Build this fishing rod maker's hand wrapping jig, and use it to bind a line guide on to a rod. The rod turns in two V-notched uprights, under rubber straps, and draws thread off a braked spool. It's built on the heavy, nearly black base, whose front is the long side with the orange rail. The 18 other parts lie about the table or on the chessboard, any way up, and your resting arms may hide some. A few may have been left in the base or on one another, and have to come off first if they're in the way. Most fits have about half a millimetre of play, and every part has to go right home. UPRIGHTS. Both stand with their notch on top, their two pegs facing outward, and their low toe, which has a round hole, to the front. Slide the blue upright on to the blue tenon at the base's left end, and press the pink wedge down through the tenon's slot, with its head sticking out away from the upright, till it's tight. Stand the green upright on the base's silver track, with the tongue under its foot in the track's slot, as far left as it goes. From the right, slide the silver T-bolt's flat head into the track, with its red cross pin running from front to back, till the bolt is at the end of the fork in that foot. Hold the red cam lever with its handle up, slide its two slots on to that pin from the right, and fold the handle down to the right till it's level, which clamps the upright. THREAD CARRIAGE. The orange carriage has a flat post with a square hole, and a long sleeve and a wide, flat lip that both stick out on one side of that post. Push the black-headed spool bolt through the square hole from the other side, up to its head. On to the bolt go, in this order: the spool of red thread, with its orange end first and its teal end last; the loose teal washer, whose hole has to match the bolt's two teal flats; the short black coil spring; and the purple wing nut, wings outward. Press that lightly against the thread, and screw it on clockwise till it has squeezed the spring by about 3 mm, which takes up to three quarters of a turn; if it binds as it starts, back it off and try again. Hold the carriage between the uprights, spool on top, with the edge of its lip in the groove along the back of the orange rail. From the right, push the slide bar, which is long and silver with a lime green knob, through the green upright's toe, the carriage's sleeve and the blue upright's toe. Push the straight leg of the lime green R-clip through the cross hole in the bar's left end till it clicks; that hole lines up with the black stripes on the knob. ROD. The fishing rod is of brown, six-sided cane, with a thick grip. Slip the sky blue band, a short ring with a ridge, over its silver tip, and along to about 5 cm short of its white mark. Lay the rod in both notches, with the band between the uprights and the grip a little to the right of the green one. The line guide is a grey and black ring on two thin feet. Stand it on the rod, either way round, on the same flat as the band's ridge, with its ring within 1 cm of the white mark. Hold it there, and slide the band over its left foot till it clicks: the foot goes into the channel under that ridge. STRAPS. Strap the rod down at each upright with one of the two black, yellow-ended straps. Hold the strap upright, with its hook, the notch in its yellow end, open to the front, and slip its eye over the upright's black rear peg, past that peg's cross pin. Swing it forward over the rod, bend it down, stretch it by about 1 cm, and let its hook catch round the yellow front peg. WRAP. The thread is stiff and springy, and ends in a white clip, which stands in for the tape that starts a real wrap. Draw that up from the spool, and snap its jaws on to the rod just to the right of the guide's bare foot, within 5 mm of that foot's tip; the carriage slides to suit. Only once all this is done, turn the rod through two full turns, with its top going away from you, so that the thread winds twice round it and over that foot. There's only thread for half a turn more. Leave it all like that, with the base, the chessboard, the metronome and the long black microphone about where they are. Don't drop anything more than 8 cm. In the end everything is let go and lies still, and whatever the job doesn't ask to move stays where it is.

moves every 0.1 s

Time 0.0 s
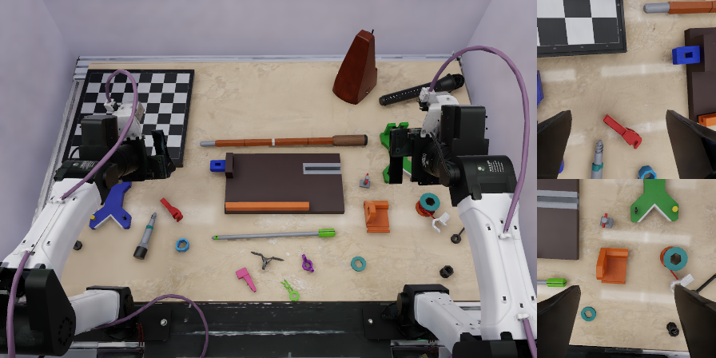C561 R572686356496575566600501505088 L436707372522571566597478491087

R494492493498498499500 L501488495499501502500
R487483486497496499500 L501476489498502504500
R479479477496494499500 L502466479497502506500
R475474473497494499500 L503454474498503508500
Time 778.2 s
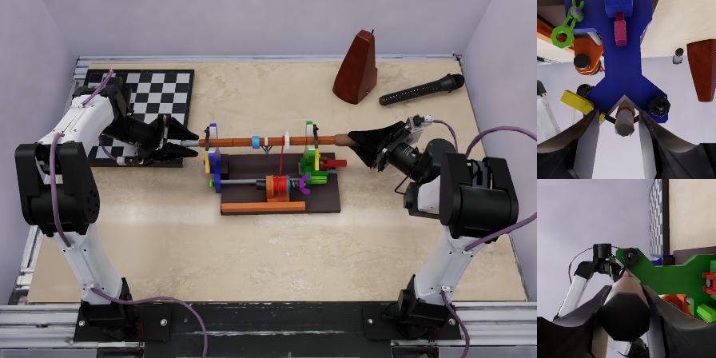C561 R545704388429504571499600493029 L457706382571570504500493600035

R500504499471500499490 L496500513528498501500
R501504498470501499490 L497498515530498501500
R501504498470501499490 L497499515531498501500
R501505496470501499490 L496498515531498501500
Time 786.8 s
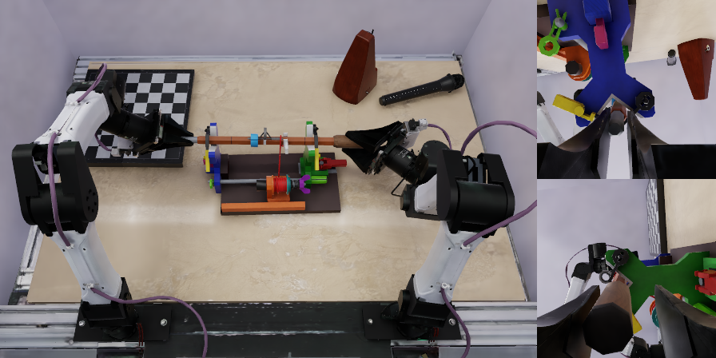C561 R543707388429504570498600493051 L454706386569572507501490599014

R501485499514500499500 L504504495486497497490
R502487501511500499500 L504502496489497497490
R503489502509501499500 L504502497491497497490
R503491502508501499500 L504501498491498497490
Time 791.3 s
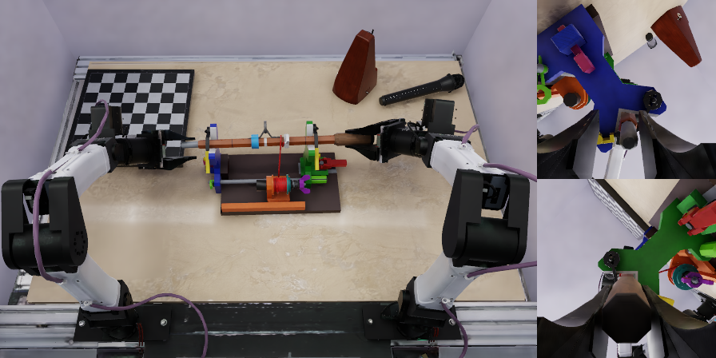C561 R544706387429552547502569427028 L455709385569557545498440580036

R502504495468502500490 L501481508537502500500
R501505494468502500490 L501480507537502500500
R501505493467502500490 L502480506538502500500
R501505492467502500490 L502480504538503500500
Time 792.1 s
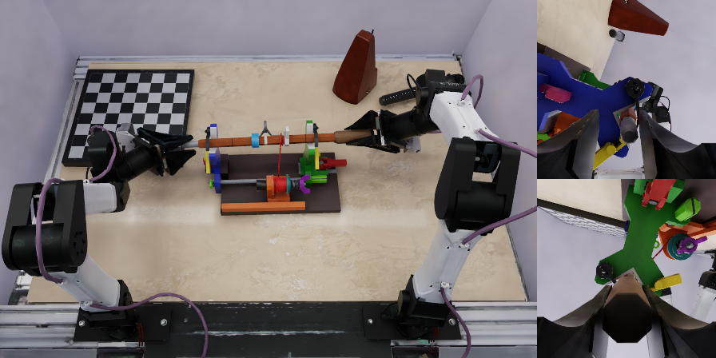C561 R544706386430570514504524403028 L454707386568526569498407537036

R501503488470503500490 L503482500538503501500
R501503489477503501490 L503482498535503501500
R501503489483503501490 L502483497532503501500
R501503490488503501490 L502484495524502501500
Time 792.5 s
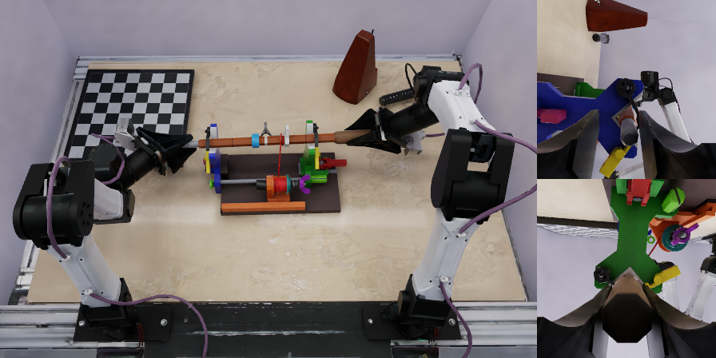C561 R544706386431572502504507400028 L454706388568506573498401510036

R501502492490503501490 L502485494517502501500
R501502494492503501490 L502486494511502501500
R501502494492502501490 L502487496509502501500
R501502496494502501490 L502487497509501501500
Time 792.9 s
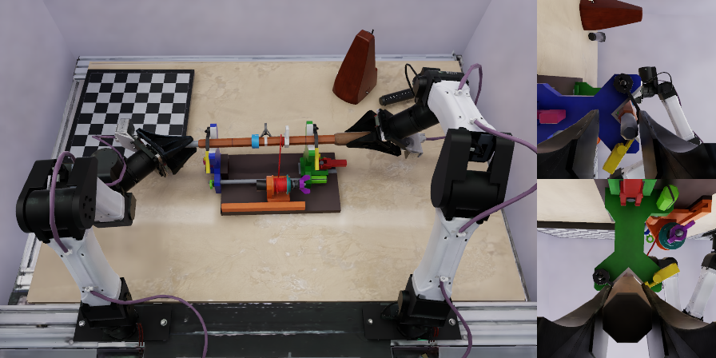C561 R544706384431572499503501400028 L455705386569501572499400503036

R501501497496501501490 L501487498509501501500
L501488498508500501500
L501491499506500501500
L500494499504500501500
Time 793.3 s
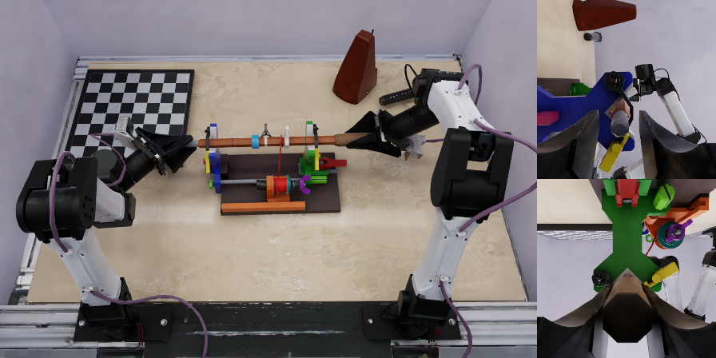C561 R544706384431572498502499400028 L455703386570498572499400498036

L500496500
L500497500
L500498500
L500498500
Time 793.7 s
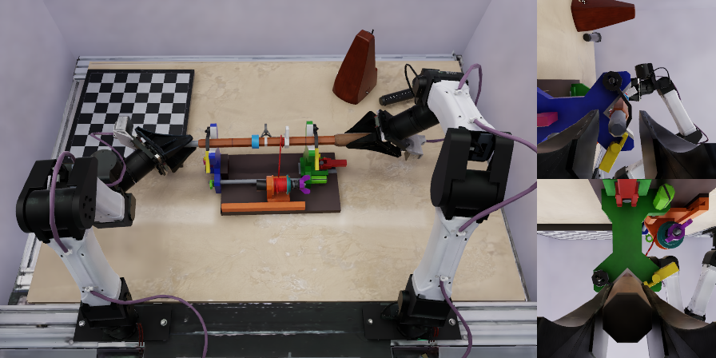C561 R544706384431572498502499400028 L455702386570497572500400496036

L500498500
L500498500
L500498500
hold
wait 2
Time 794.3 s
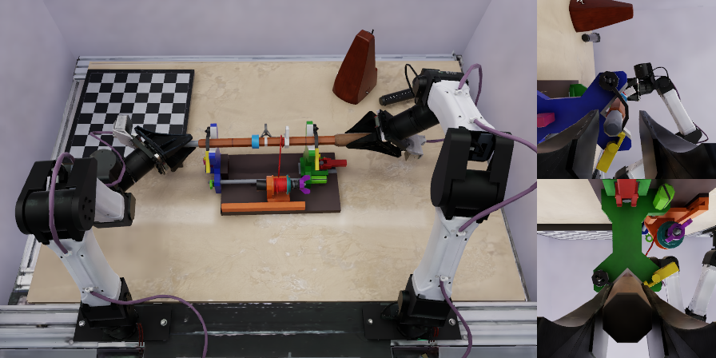C561 R544706384431572498502499400028 L455702386570496572500400495036

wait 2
L501503500
L501504500
L501504500
L501503500
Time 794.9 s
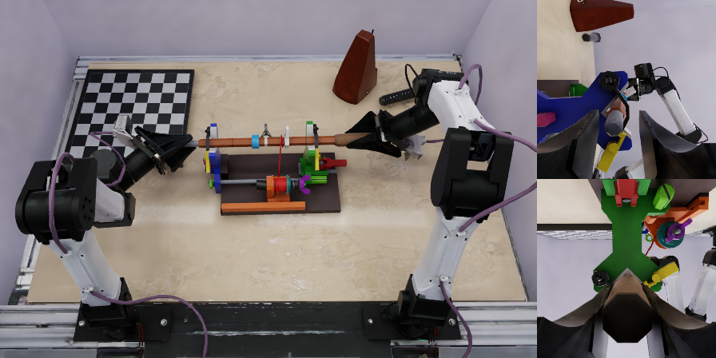C561 R544706384430572498502499400028 L455702386570497572500400496036

L501503500500500500471
L501503500500500500471
L501503500500500500480
L501502500501500500494
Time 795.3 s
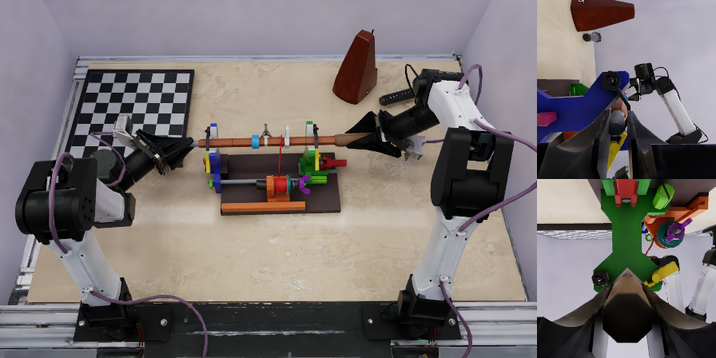C561 R544706384430572498502499400028 L455702386570497572500400496014

L501502500501500500494
L501502500501500500494
hold
hold
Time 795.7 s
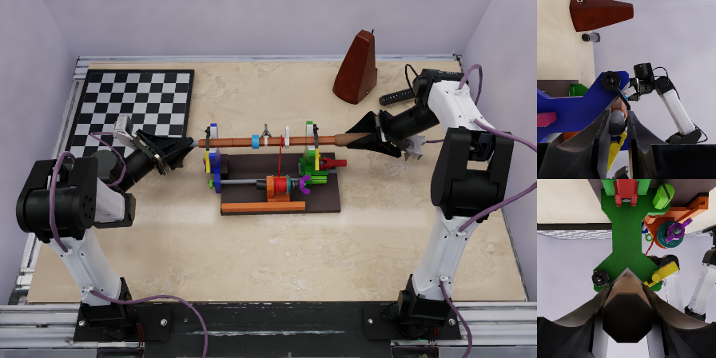C561 R544706384430572498502499400028 L455702386570496572499400495014

R500500500500500499523
R500500500500500499523
R499500500500500499520
R494500499 L500502500
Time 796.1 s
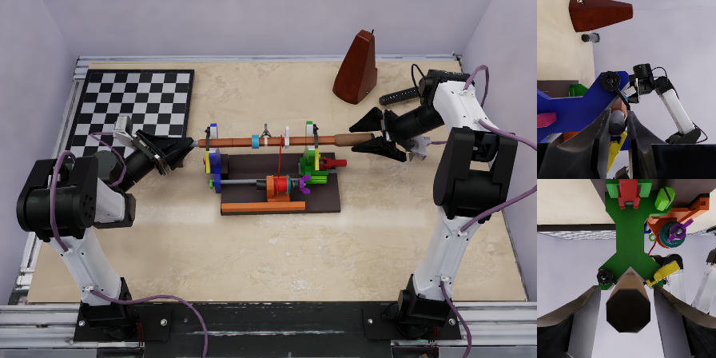C561 R547706385430572499499498400050 L455702386570496572499400495014

R492500498
R492500499
R494500499
R498500501504500500500 L500502500496500501490
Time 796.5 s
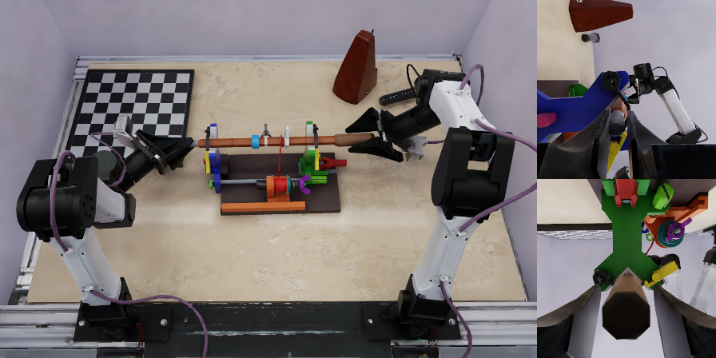C561 R545706384430572498501498400050 L455702386570496572499400495014

R502500503508501500500 L501502501492500501490
R503500504517501500500 L501503501484500501490
R502498502524501500500 L501503502476500500490
R501493503530500501500 L502504502471500500490
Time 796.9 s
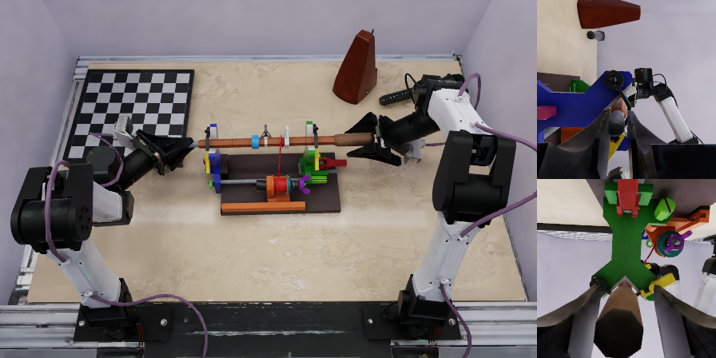C561 R544709383431572504501507400050 L455702386569505572499400507014

R502488509535500501500 L502504503469500500490
R502488513536500502500 L502504503468500500490
R502491513536500502500 L503504502467500500490
R503491513537500502500 L503503501467500500490
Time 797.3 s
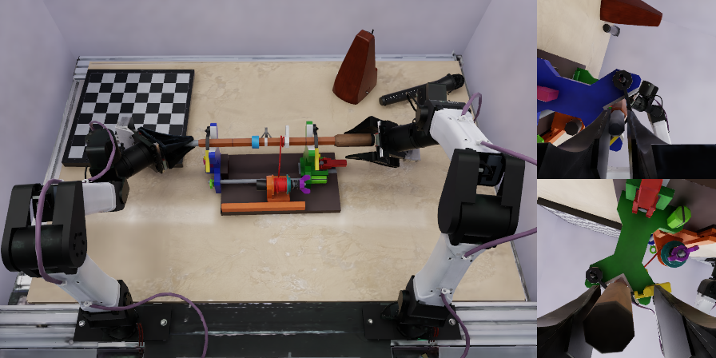C561 R544709383431569521501530404050 L455703386570521568499405530014

R504489513538500502500 L503503499466499500490
R504487513538500502500 L503504497466499500490
R503486511538499502500 L503504497465499500490
R502485509538499502500 L503504496465498500490
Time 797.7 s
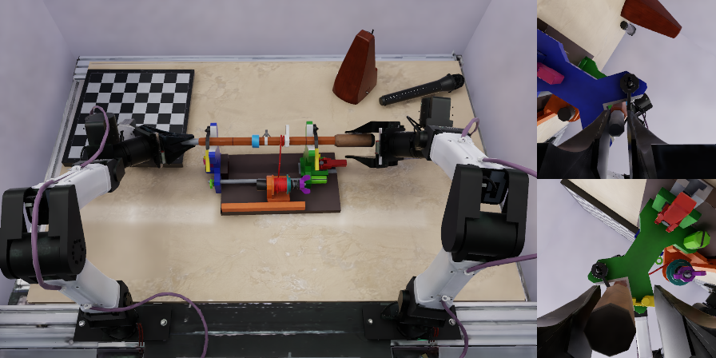C561 R544709385431559542500559419050 L455704387571541557500419559014

R502485508538498502500 L503504495465498500490
R502484507538498502500 L503504495465498500490
R501483506539498502500 L502503494465498500490
R501482505539498501500 L502503494464498500490
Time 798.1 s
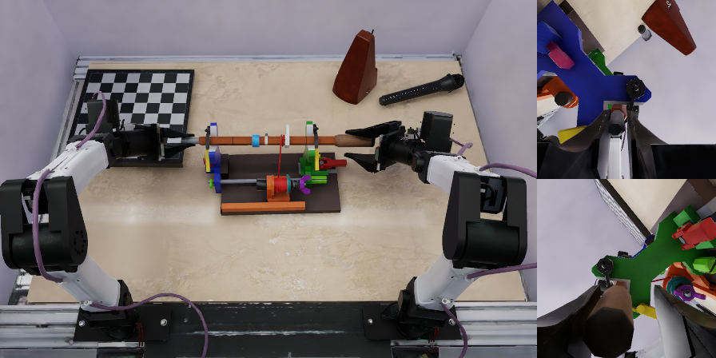C561 R544710386430543557499579439050 L455704388571556544500438579014

R501481504540498500500 L502504493464498500490
R501481502539498500500 L502504492463498500490
R502482503540498500500 L502504491463497500490
R503483504540499500500 L502504491463497500490
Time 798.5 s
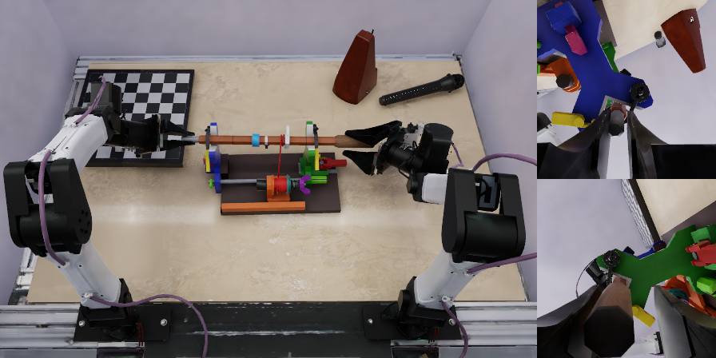C561 R544709387429527565498592460050 L455705388571564528501459591014

R504482503541500499500 L502505490463497501490
R504480500538500499500 L502505490465497501490
R504480498535500498500 L502504490468496501490
R504482496527500498500 L502505491475496501490
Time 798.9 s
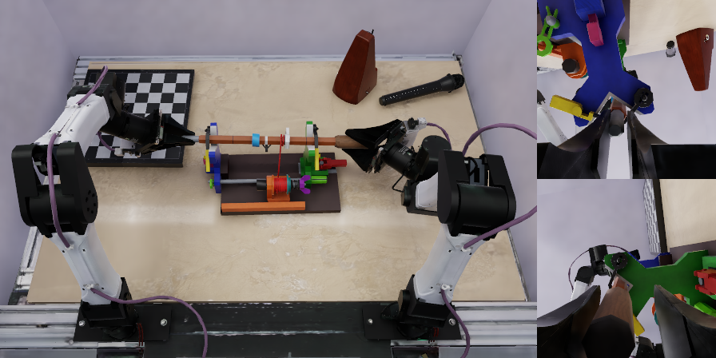C561 R544708389429506570497599488050 L455705387572569509501486599014

R504484494520501498500 L502505492482496502490
R504485494515501498500 L502504493487497502490
R504489495511501499500 L502503496490497502490
R504492496509501499469 L502502496491498502490
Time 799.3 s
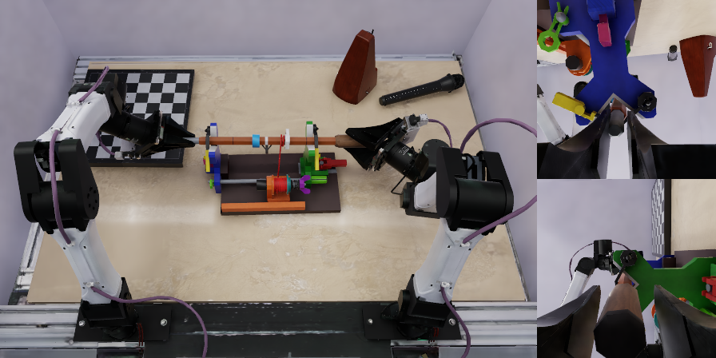C561 R543705389428500570498600498046 L455706386572569505500493600014

R504494496507502499469 L502502497491498502490
R504496496506502499477 L502501497493498502490
R503498497504501499492 L501501498494498502490
R503498498503501499492 L501501498495498501490
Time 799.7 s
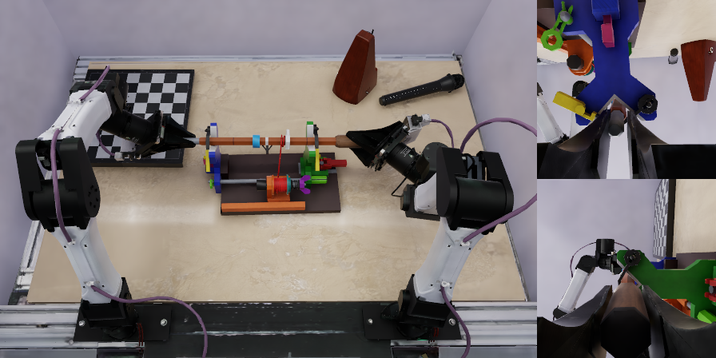C561 R544704388429497570498600502028 L456706386571570503500496600014

R502499498502500499492 L501500498496498501490
R502499499 L501500498497498500490
hold
L500500499498499500522
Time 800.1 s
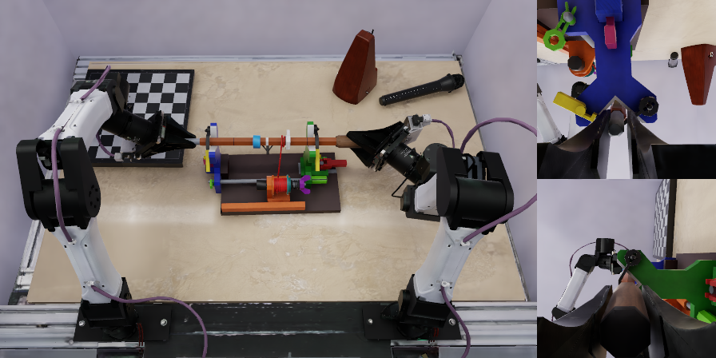C561 R544704388429496570498600503028 L456706386570571502499498600014

L500500499499499500522
L500499499500500499520
L500496500502501497500
L499495500503501497500
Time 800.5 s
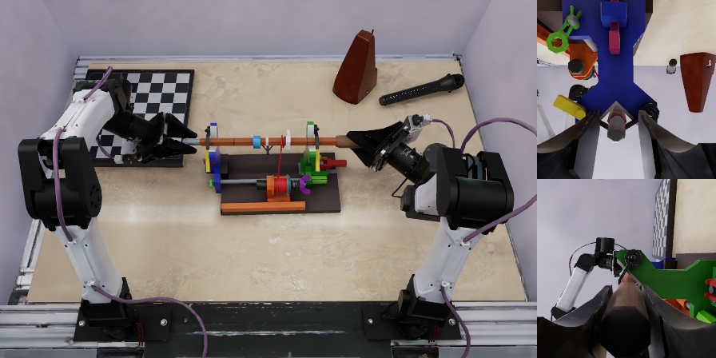C561 R544704388429496570498600504028 L456708385569573500497502600035

L499495500503501497500
L500495500503501497500
R501501500496500500490 L501495499507502497500
R501501500493500500490 L500495499510501497500
R501502501484500499490 L499496500518501498500
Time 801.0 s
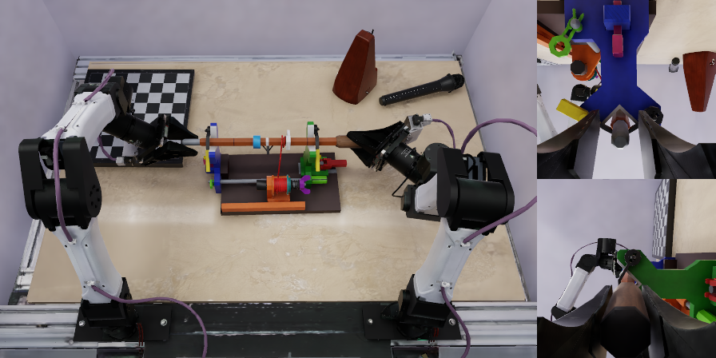C561 R544704388429497570499600503028 L456709384570572500498501600035

R502503501476500499490 L498491504527500499500
R502505501471500500490 L497485509534500500500
R501505502468500500490 L497483513537500500500
R501506502466500501490 L497484512536500499500
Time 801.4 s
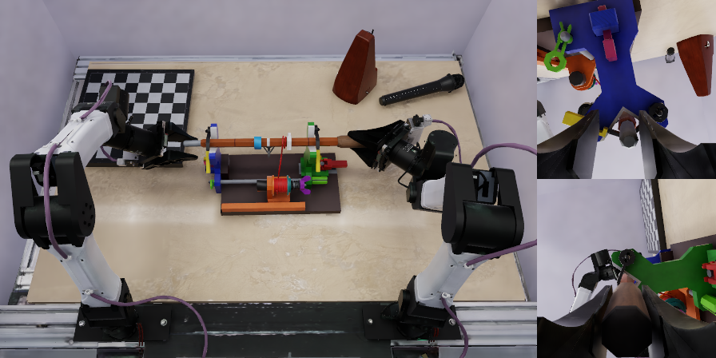C561 R545704387429514569501598480028 L456709383569570517499477597036

R500505501465500501490 L497486512536500499500
R500504500466500501490 L498486512536500499500
R500503498466501500490 L498486511536500500500
R499503497466501500490 L498485511536501500500
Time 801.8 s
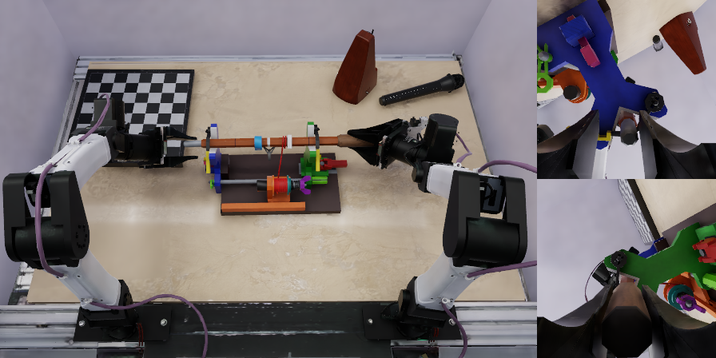C561 R545706388428533561501588453028 L456709384569562537498450587036

R499502496465501499490 L498485510536501500500
R499501495465502499490 L498485508536501500500
R499501495465502499490 L498485508536501500500
R498500496466502499490 L498485507536501500500
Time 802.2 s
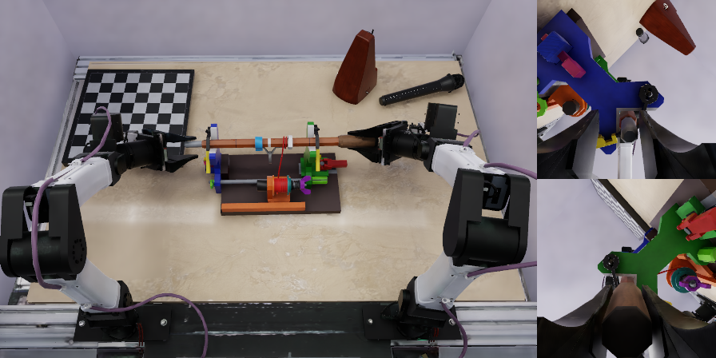C561 R545707386428550549501571429028 L456708385569549553498428569036

R498500497466501499490 L498485506536502500500
R498498496466501498490 L498484505537501501500
R498498495465502498490 L498485504536501501500
R498497494465502498490 L498485503537501502500
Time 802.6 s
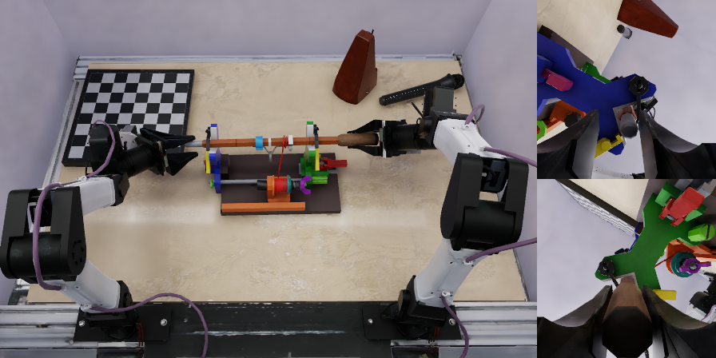C561 R545708386428562532502548412028 L456707385569532565498411546036

R497497494465502498490 L498487504537501502500
R497496493466502497490 L497487504537501502500
R497495493465502497490 L497486503537501502500
R497495492468502497490 L497487501534501502500
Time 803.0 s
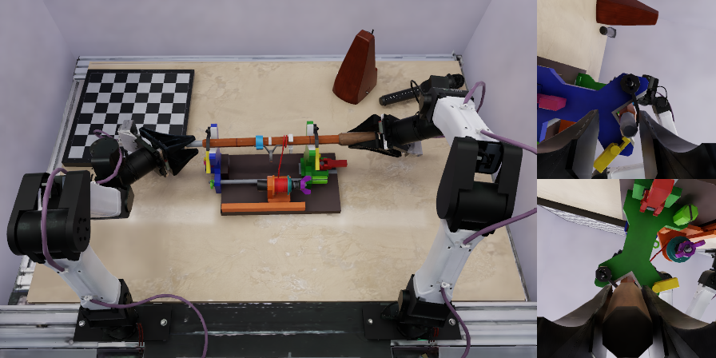C561 R546708386429569513503522402028 L456706386570513570499402519036

R497495492470502497490 L497487499532500502500
R497495492477502497490 L497488498524499502500
R497495493483502498490 L497488498517499501500
R496495494488502498490 L497489498511499501500
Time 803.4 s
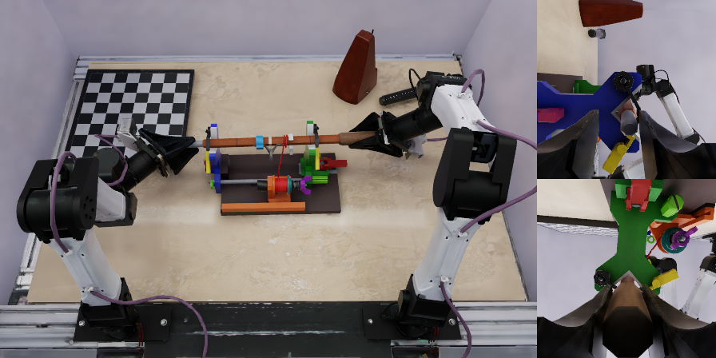C561 R546708385429570503503507400028 L456705386571501571499400503036

R497495496491502498490 L496490499509499501500
R497494498493502497490 L496490501508498501500
R497494498493502497490 L495491501508498501500
R497495499494501498490 L496492502507498501500
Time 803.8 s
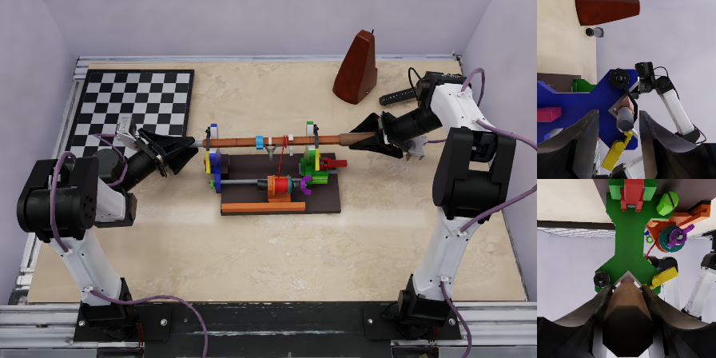C561 R546708384430571500502503400028 L456704385571499570499400500036

R497495499496501499490 L496493502506498501500
R497495499 L498495501504498501500
R497496499 L499497501
R497496500
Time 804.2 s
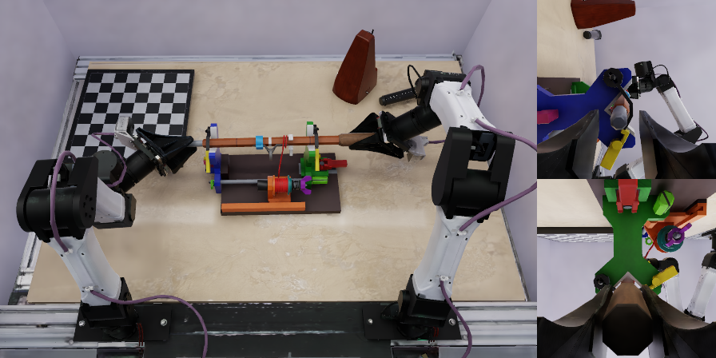C561 R546708384431573498502499400028 L455703385571497571500400496036

R497495501
R497495501
R497495501
R498496501
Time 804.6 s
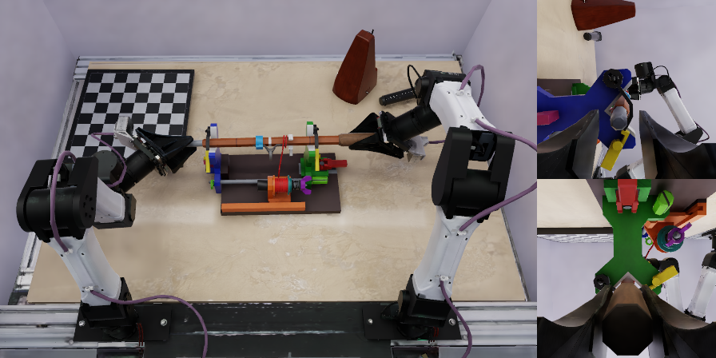C561 R546708384431573498502499400028 L455703385570497571500400495036

R498496501
R498496501
R498496501
R499496501
R499496501
R499496501
R498496501
R499496501
R499497501
R499497501
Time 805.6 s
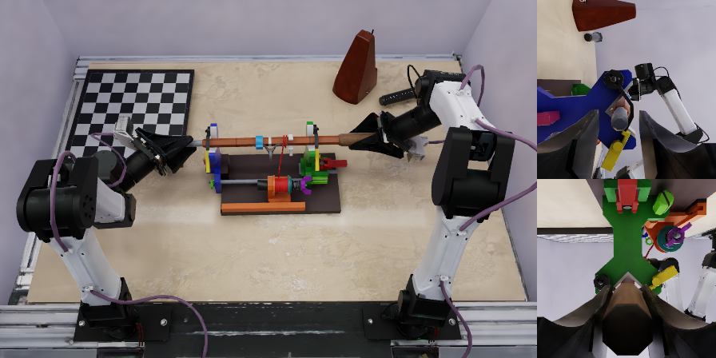C561 R546708384431573498502499400028 L455703386570497572500400496036

R498497501
R498497501
R499497501
R499497501
R499497501
R499497501
R499497500 L501499501
R499497500 L502497501
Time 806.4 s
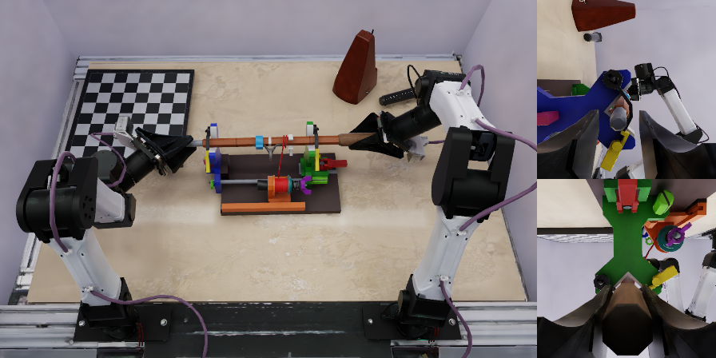C561 R546708384431573498502499400028 L455703386570497572500400496036

R499497500 L502497501
R499497500 L500497502
R499497500 L500499502501500500471
R499497500 L501500502500500500471
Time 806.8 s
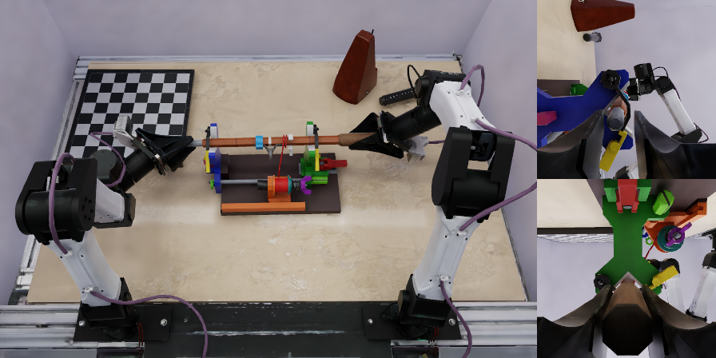C561 R546708384431573498501499400028 L455702386570497572500400496020

R499497500 L501500502500500500480
R499498500 L500499502501500500494
R499498500 L500499502501500500494
R499498500 L500499502501500500494
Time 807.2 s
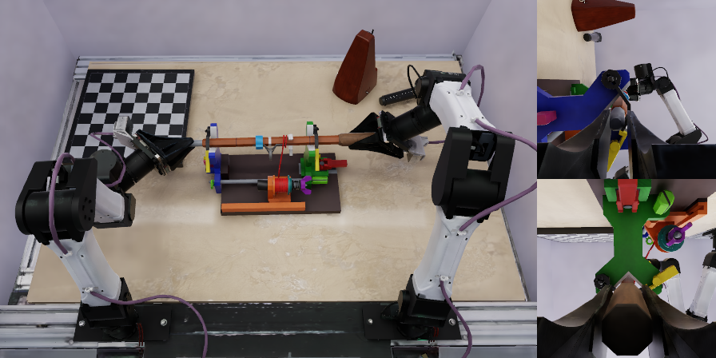C561 R546708384431573498501498400028 L455702386570497572500400496014

R499498500
R499498500
R499498500501500500523
R499498500501500500523
R500500499501500499519
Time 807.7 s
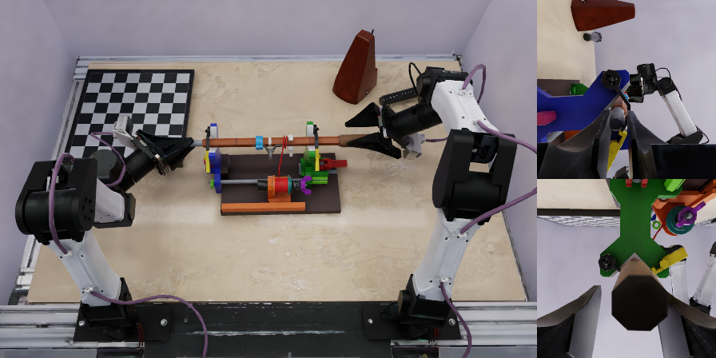C561 R544701386425566503498503400049 L455702386570497572500400496014

R507517496498498493500
R509529494494497490500
R509532493493497489500
R509531493493497489500
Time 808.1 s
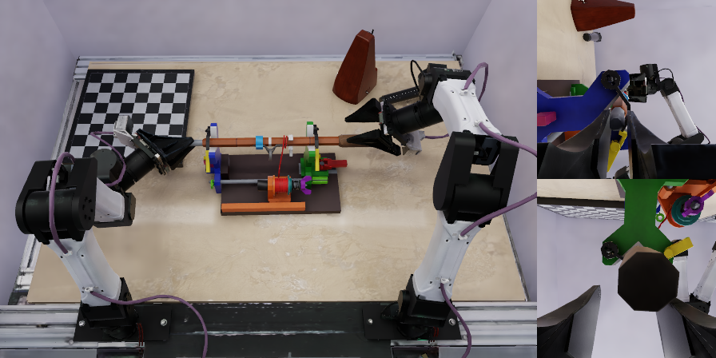C561 R543699386424565505498505400050 L455702386570497571500400496014

R509528493498498490500 L500500501497500500490
R508521493503498492500 L500500501494500500490
R507514494513499494500 L499501501486500500490
R507508497521500494500 L498502500479499500490
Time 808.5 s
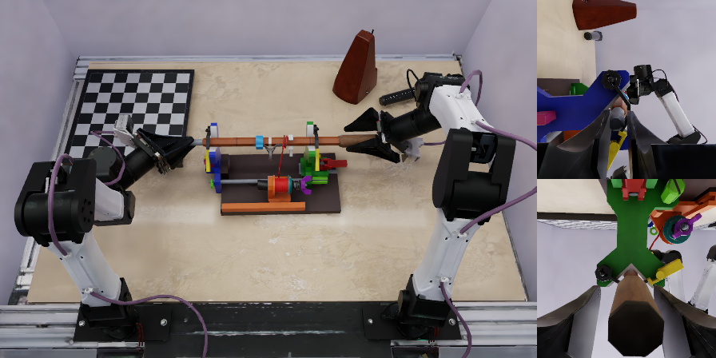C561 R544707384426567503500504400050 L455702386570500571500400501014

R507501501529500494500 L498503500473499500490
R507493507535501495500 L497504500471499500490
R508492511537501495500 L497504500470499499490
R508493513537501496500 L497505499469499499490
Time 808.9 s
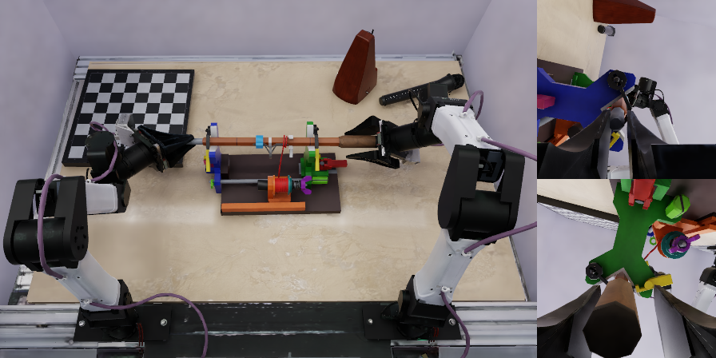C561 R544708382428566519500528404050 L455702387571518569500403524014

R507493514537501497500 L497506498469499499490
R507492514537502498500 L497506497468498499490
R506490514538502498500 L497507495467498499490
R506488514538502498500 L498507493467498499490
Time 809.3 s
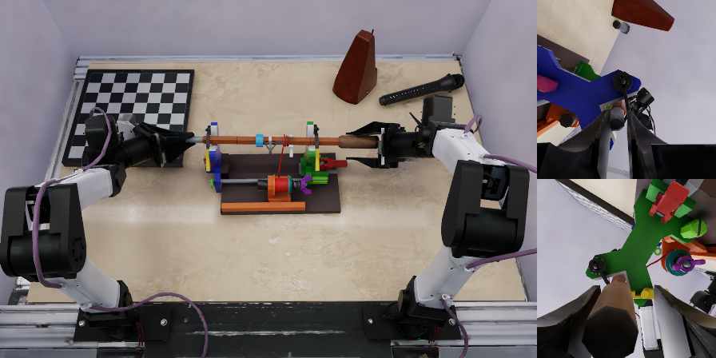C561 R544709383428559535500550414050 L455703388571532562501411545014

R506487513538502498500 L498508492466498499490
R506486511537502498500 L498508491466497500490
R506486510537502498500 L498508491466497499490
R506485509537502498500 L498508492466497500490
